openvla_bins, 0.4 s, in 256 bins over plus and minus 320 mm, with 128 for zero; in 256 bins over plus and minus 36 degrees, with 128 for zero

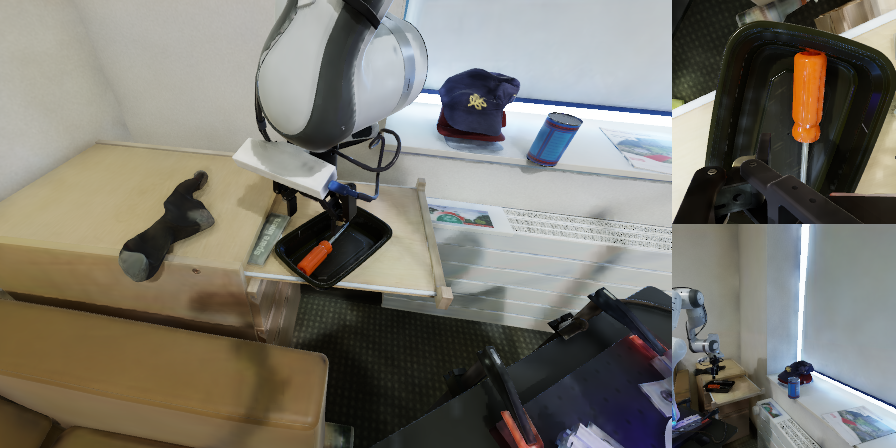R -41 0 529, -5 74 67, -86 -37 35, 90. Camera 406, 5 -75 -66

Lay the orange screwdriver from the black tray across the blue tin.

128 129 129 128 128 128 245
